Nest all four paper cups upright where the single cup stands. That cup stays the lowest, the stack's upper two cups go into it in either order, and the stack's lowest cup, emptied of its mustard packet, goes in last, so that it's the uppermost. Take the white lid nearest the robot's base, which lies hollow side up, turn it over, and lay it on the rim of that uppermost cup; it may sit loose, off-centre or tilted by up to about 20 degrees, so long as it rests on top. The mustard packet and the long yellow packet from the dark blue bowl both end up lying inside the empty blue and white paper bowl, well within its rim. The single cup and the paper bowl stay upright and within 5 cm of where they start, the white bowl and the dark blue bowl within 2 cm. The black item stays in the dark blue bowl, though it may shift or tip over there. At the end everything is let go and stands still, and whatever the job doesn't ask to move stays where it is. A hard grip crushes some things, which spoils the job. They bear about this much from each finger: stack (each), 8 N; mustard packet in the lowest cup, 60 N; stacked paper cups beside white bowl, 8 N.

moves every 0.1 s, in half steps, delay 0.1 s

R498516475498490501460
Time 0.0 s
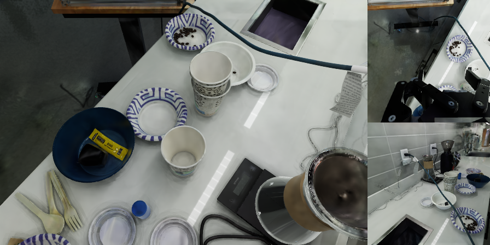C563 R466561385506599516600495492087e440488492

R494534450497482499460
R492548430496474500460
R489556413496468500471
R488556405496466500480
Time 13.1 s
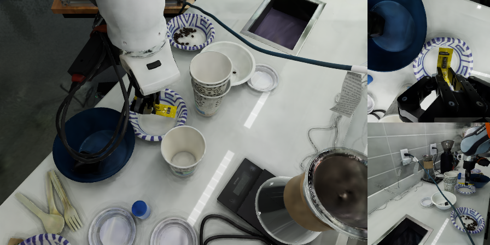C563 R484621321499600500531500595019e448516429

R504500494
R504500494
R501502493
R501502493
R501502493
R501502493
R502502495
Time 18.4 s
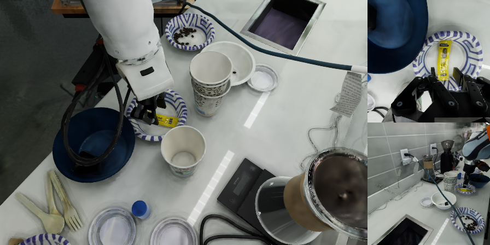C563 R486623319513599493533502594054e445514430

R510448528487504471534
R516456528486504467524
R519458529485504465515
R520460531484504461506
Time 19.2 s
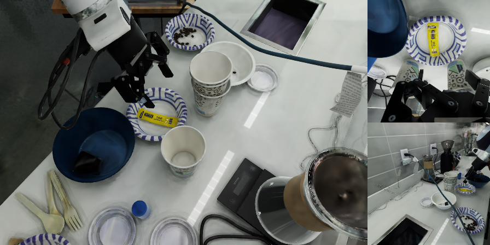C563 R491611326548584475542503591087e435503442

R526462535478506457500
R527462532478506457500
R530460529476506458500
R532458525475506456500
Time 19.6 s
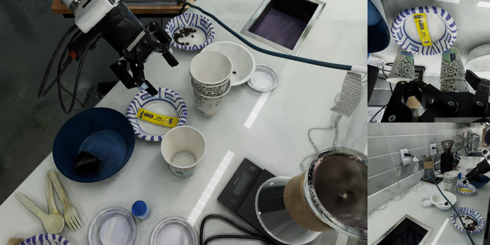C563 R495608332565566463548502588087e429500447

R534456523475506456500
R536456517475504456500
R537454510478502457500
R536452502478500459500
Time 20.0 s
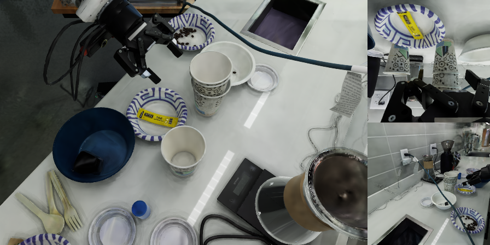C563 R497607338572552455552502585087e425500449

R531452491482498468500
R529450487483498470500
R531448487483500470500
R532446489482500468500
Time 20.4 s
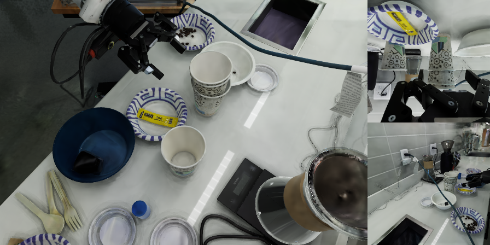C563 R499607340577541451553500585087e422501449

R529446492480500469500
R526448489481500471500e484506498
R522448484485500476500e488504498
R517452480488500481500
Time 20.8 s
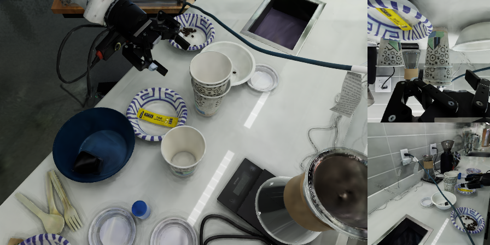C563 R501606342579533449554499584087e421501449

R514452477489498485500
R514452477488498488500
R514454477488498488500
R511454476491498489500
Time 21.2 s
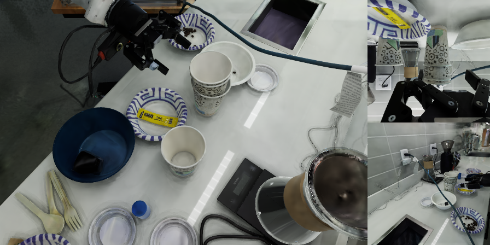C563 R502604342581530449554499584087e421501449

R508460477492500491500
R505470481495500493500
R503482488
R505492496
